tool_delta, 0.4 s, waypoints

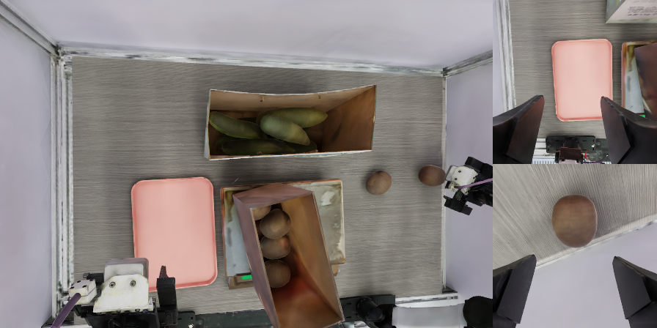R 723 740 -63, -19 95 25, 34 -18 92, 87. L -85 472 -170, 0 75 66, 100 0 0, 65. Camera 852, 17 99 -1, 99 -17 0

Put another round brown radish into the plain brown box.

R482498578499500501501 L500500500500500500501
